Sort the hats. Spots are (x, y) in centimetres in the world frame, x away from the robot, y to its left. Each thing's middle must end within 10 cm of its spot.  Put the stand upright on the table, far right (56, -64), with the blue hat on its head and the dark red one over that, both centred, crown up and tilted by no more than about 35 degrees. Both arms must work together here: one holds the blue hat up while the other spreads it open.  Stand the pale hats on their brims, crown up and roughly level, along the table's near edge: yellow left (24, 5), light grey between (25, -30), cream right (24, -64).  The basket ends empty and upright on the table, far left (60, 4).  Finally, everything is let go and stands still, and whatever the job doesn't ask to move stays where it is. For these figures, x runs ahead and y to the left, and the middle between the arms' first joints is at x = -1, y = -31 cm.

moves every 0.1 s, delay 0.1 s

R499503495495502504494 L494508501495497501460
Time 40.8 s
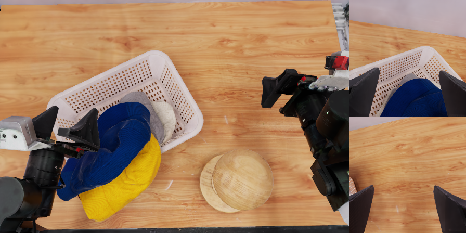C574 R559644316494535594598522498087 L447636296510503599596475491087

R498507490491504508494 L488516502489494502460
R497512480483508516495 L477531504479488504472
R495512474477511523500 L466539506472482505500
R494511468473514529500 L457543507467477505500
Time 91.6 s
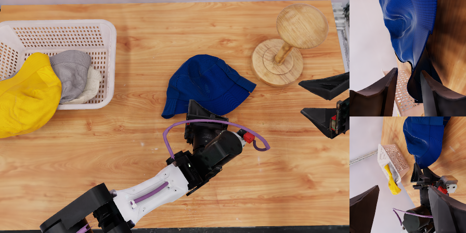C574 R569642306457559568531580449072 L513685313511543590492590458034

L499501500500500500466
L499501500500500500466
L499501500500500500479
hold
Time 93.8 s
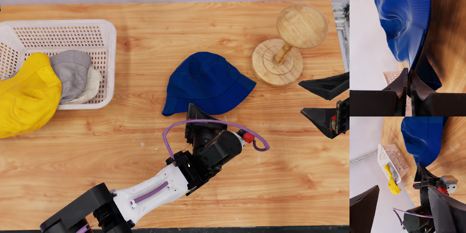C574 R569642306457559568531580449072 L513685313512543589492590458004

L499476500
L499461500500499498496
L500446500500499496496
L500437501501497486496
L500435502502495477496
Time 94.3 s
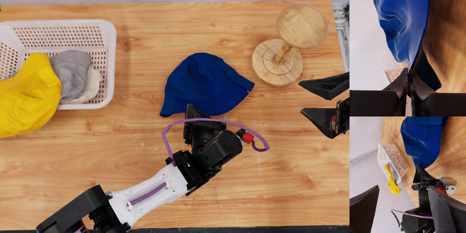C574 R569642306457559568531580449072 L512682312510545589489589456004

L498442501501491465496
L496451500499490457496
L495458498498489450496
L494461496498489446496
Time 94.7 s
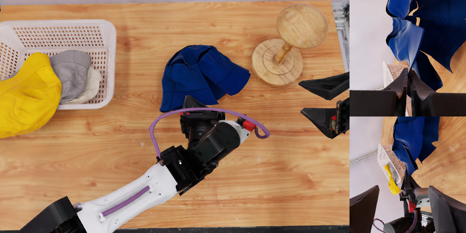C574 R569642306457559568531580449072 L509669313513541590516589458004

L497460496499488442496
L500456497500488440496
L501454497500488439496
L501452498501488438496
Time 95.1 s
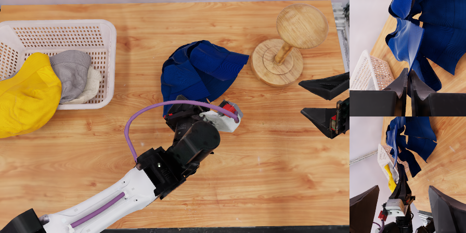C574 R569642306457559568531580449072 L504663312517534592559572463004

L500453498501489438496
L500453498501489439496
L500455498499492440496
L501457497499494442496
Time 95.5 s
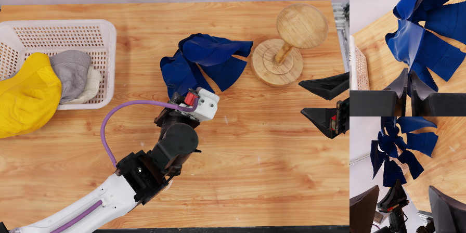C574 R569642306457559568531580449072 L500657312518524595590534474004

L501460497498497445496
L501462496498499447496
L502464496498501449496
L502465495498502450496
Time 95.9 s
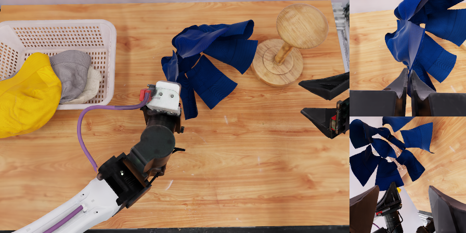C574 R569642306457559568531580449072 L497653311519518596598491482004

R488496503501496503500 L503465495498503451496
R477491505502492506500 L503464495498504452496
R456482509505485511500 L503463495499504452496
R437476512507478516500 L502462494499504452496
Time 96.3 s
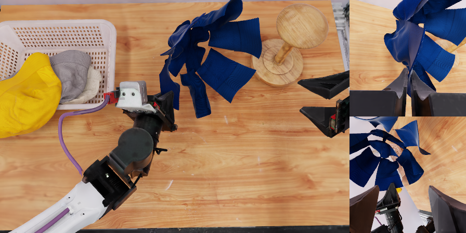C574 R567640307455557568531582452072 L494652311523514596588455486004

R424473515507473520500 L502462493500505452496
R419469516508470522500 L502460493500505452496
R424468515508472522500 L501459493500505452496
R429468513508473521500 L500458493500505452496
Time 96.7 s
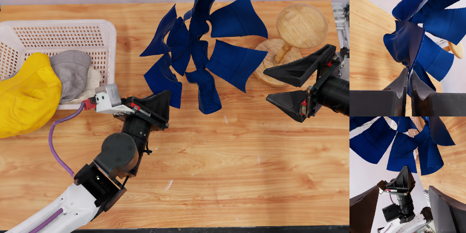C574 R545633311430544557527590465072 L492651311525509596566425490004

R442472509507477519500 L499458493500504452496
R450474508506480516500 L498458493501504453496
R463480505505485513500 L498458493501504453496
R471484503504488510500 L497461493501504454496
